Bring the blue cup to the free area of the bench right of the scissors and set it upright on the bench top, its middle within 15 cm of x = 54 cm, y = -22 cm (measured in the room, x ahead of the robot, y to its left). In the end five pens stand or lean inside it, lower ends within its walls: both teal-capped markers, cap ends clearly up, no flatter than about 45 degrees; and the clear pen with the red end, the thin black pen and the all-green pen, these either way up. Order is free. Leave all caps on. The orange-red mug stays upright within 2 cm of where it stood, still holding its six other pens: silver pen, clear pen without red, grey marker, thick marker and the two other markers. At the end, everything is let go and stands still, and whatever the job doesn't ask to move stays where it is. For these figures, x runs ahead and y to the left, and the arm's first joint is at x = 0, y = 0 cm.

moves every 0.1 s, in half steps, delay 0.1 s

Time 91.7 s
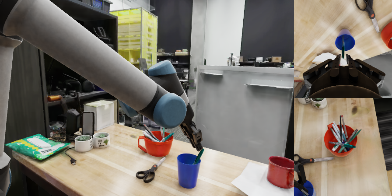C511 R545573405547588512474501596021

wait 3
R502494501
R502490501
R501478506
R500466507
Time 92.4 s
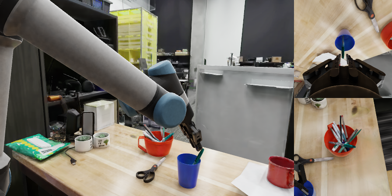C511 R545573405546588512474501597021

R497460528498498506500
R495456544494498511500
R488466583488496526500
R482478614481494538500
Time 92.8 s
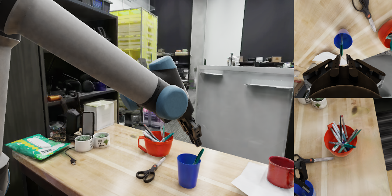C511 R545569409543590510473502596021

R474494651473492552500
R469506677469492562500
R465514694464490568500
R462520704463490572500
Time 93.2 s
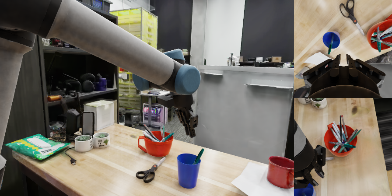C511 R542568428522598501469506595021

R461522701463490572500
R461524696464492568500
R464530671471494556500
R468534649476494545500
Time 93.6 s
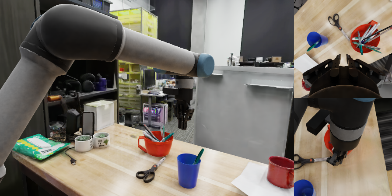C511 R538571452493599486463510592021

R474538615484496531500
R480538590491498518500
R485534564494500511500
R491528546
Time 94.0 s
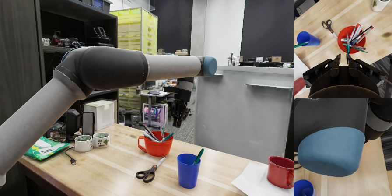C511 R535576466481596480461512591021

R494518528
R497512518
R498506509
R499504504
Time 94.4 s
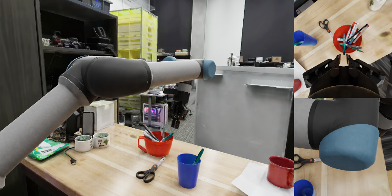C511 R535577469480596479461512591021

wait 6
R494504498
R488508496
R471522488498502499500
R457528480498504499500
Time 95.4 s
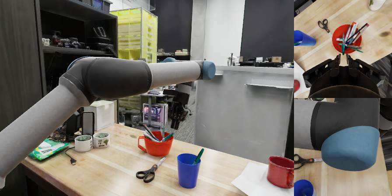C511 R534579469480596479461512591021

R454534478498506496500
R455538476498506496500
R464538481
R473538482
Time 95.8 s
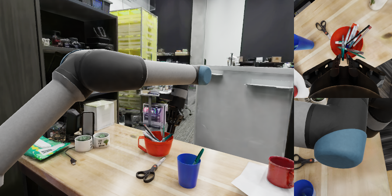C511 R528585466480595478463513592021

R482530487
R488522489
R493512492501500498479
R496504495501500498479
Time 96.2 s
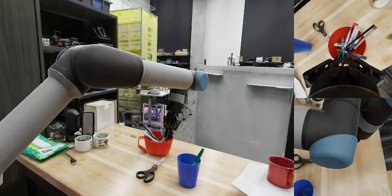C511 R526589465480595478464514592021

R498496496501500498479
R500494497
R501492498501500498489
R501490498501500498488
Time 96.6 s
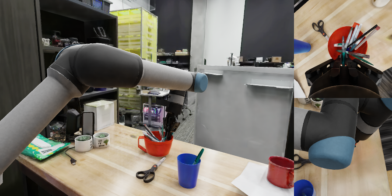C511 R526590464480596478464513592011

R500492500500500500488
R500494500
hold
hold
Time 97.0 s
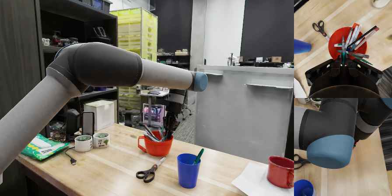C511 R526589464480596478464513592011

R504496501501500498490
R506494502
R511486506502500494490
R517476508504500491490
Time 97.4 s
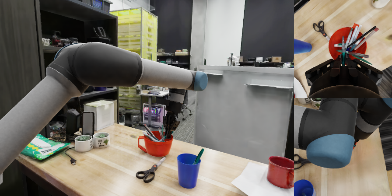C511 R526588465481596479464513592011

R521456508508498486490
R524440511510496480490
R517406508517490470490
R509380504520486463490
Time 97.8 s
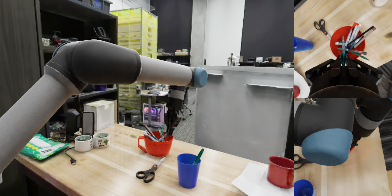C511 R529581466489598483463512592011

R502358487526476455490
R499344472532468451490
R503354440536454452490
R509366412539444454490
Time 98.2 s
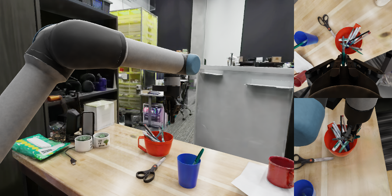C511 R530565464507600493456509589011

R522392374543430460490
R532414344543420462490
R541432323544412465490
R545444311544406465490
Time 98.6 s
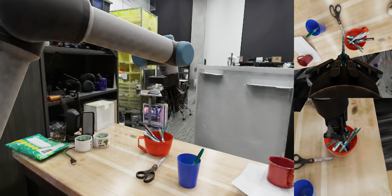C511 R533552449522596516432503574011

R542454321540412470490
R538460336536420472490
R529470372528438479490
R523478402522452484490
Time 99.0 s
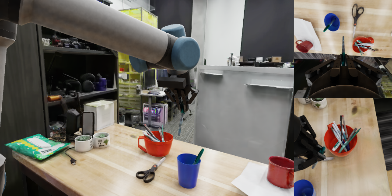C511 R538546428523589539411503545011

R514488438514470488490
R509494462508482493490
R504500481505492496490
R503502490
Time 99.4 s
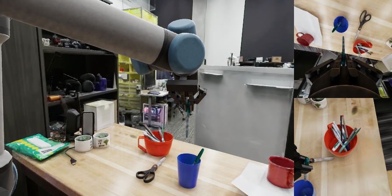C511 R539544421521586547406505534011

R502504494
R502504497
R501504498
R501504498
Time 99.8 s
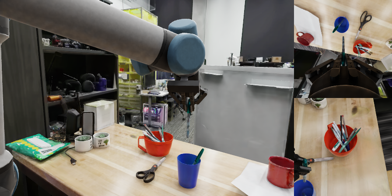C511 R540544420521585548406505534011

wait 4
R500512497
R499524494
R498560486
R498592476
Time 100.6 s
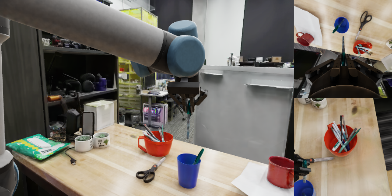C511 R540546419521585548406505534011

R497624468502502501490
R494646461
R494646461
R493638462
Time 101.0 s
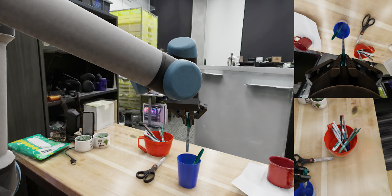C511 R539560415522585548406504535011

R494620468
R493604472
R496580479
R496560485
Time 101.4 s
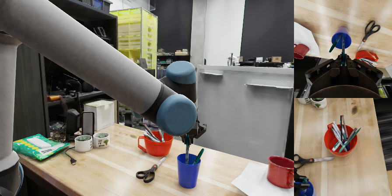C511 R538575411522585548406504535011

R497540490502500501514
R499526494502500501514
R500514497502500501514
R498510499500500500514
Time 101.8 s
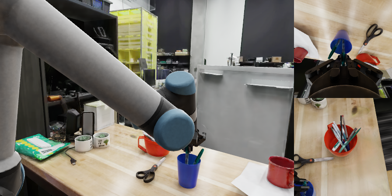C511 R538578411522585549406504535016

R498506499500500500509
R500504500
hold
hold
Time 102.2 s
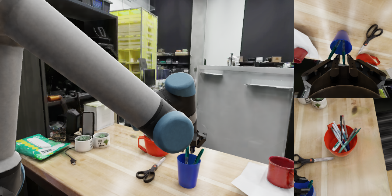C511 R538579410522585549406504535025

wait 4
R500492500
R499484502
R498464506
R498442509
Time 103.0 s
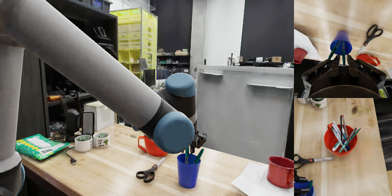C511 R538578410521585548406504535025

R494428528496496502500
R491422546492492504500
R482432584483482510500
R474446618476472515500
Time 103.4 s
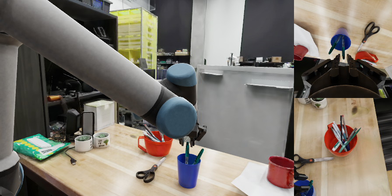C511 R538571414519586547406503533025

R466466655468462519490
R461482681460456523490
R457494698456450525490
R454500708452448527490
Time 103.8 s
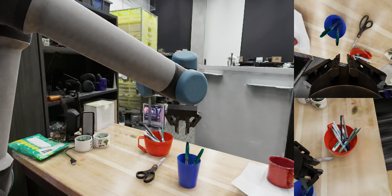C511 R534567435503594534401498515016

R451504711452446527500
R449506714451446528500
R451508706452448527500
R451512698456452525500
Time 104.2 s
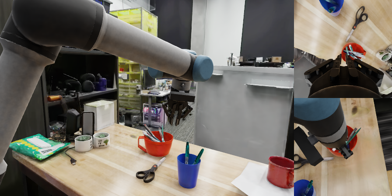C511 R530568461486598514401487495015

R457518673464460521500
R460524650471468516500
R467530618480478510500
R473534592488486506500
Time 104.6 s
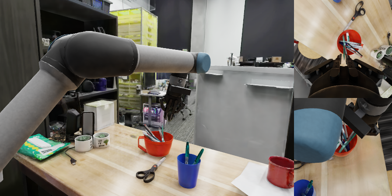C511 R526570480479598498404479483015

R479532564492492504500
R485526546
R488518529
R492512517
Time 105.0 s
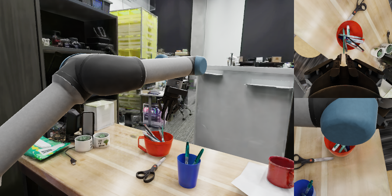C511 R524573486477597496404477481015

R493506510
R495504506
R495502504
R495502504
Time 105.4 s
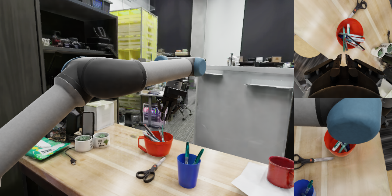C511 R524574487477597495405477481015

hold
hold
hold
hold
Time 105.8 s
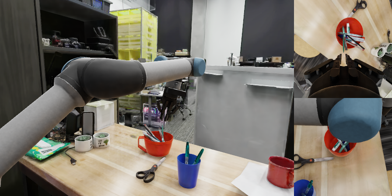C511 R523574487477597495405477481015

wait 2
R501502496
R501506496
R500516490
R498520486
R496524482
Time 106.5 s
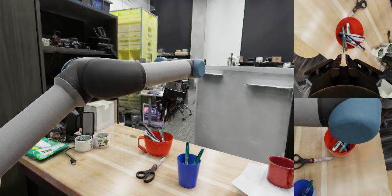C511 R523577486477597495405476481015

R498526479
R498524479
R500522480
R502516484
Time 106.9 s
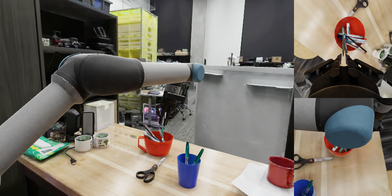C511 R522581484477597494405476481015

R502510487
R504502491503502500485
R505498494503502500485
R505494494503502500485
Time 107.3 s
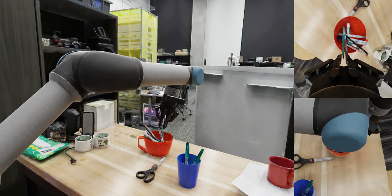C511 R521583483477597495405476481010

R505492496
R505492496501500498494
R505490496501500498494
R505492496501500498494
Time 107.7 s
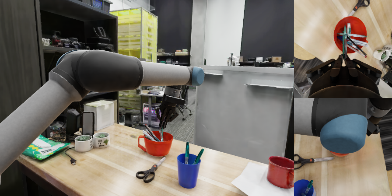C511 R521583483477597495405476481006

R504492498
R504494498
R503496500
hold
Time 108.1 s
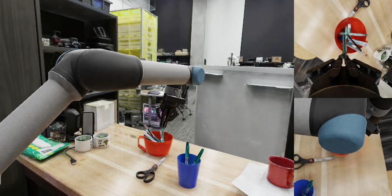C511 R522582483477597496405477481006

hold
R499494504503500500494
R498488509
R499468524507500500494
R498450536513500500494
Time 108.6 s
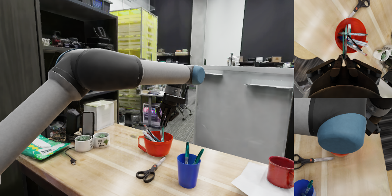C511 R522581483477597497404477481006

R499426552517500500494
R498414563522500501494
R496404565524498501494
R494398565526498502494
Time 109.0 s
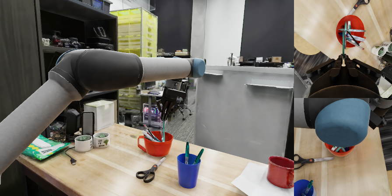C511 R523569490478597506404480479006

R491394546529494502494
R490392527532492501494
R492394491533488502494
R494392461536484502494
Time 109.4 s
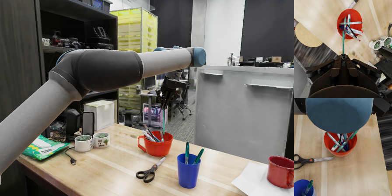C511 R522558494478596516405482475006

R500404420535480504494
R506416389532478504494
R512436351531474506494
R517450325528470506494
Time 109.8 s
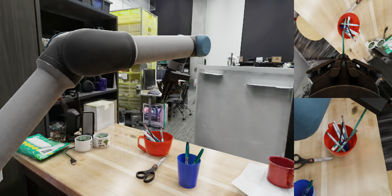C511 R523545481474592528408485463006

R519462304525468506494
R522468291525468506494
R523472287522468507494
R523474282522468507494
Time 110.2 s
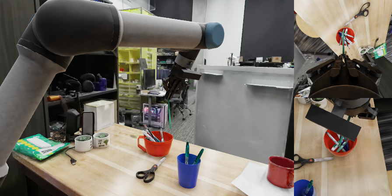C511 R526541460468589533414487451006

R523476282522468507494
R522476284522466507494
R519478302522470507494
R517480320520472507494
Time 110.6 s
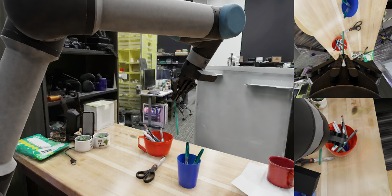C511 R530537433462585536422490439006

R513484360515478506494
R509488394512484504494
R505494434508490503494
R502498461505494504494
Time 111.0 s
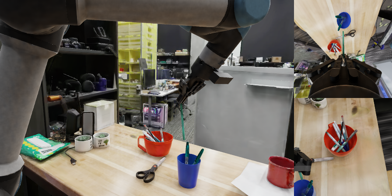C511 R531535417457582538427493432006

R500500480
R499502492
R498502496
hold
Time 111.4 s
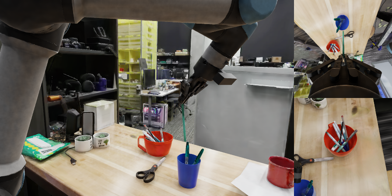C511 R531535414456581538428493430006

hold
hold
hold
hold
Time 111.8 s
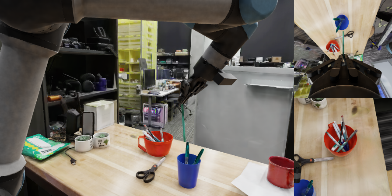C511 R531535414455581538428493430006

R499506502
R499508502
R494520501502502501494
R490528503503504502494
R491552498505504504494
R493572492505504504494
R499604484
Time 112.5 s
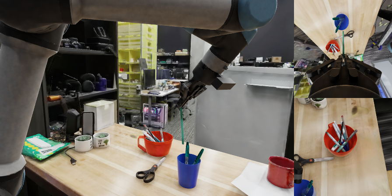C511 R530540414454580540428493431006

R505628476
R509632474
R510632473
R511618476
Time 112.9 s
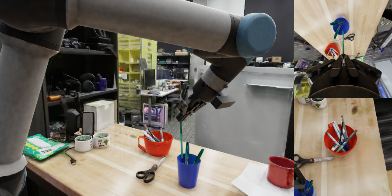C511 R531556412454579541427493432006

R510604477
R509582482
R506564485
R504542491499500502514
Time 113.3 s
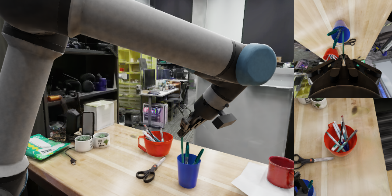C511 R532565410454579541427493432006

R502528494499500502511
R502516497499500502511
R501510498498500499511
R501508498
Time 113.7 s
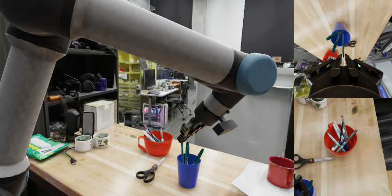C511 R532568409454579541427493432018

R501506498
R500504500
R500502500
hold
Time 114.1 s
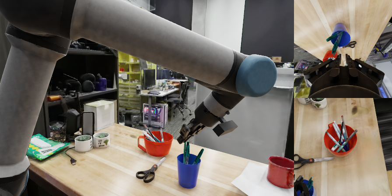C511 R533569409455579541427493432017

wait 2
R498498503
R498496503
R495488506
R494482508
R486478525498496496500
R479476542496492492500
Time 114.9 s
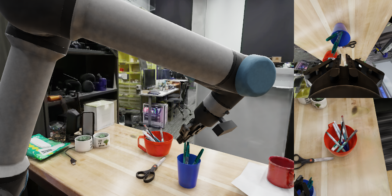C511 R532568410454579540427493432017

R461478576492484481500
R446482605488476473500
R431488638483468462500
R419490662479462454500
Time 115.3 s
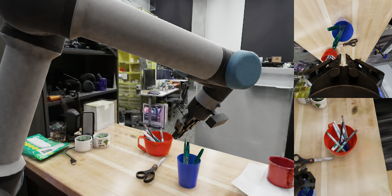C511 R526567421459585532433495426017

R411494678478456449500
R407494688476454445500
R403498692476454445500
R402498694475452444500
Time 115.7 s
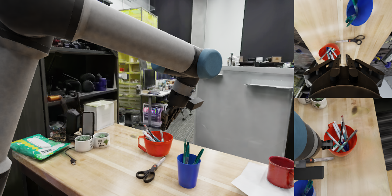C511 R515567443474595516448500415017

R405502689477456448500
R409504682478458449500
R419512662481464458500
R429518642485472466500
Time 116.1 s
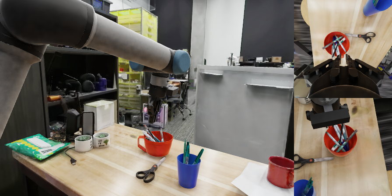C511 R505568462491599505463501407017

R444526611491480478500
R457530588495488486500
R470528563498494493500
R479522544
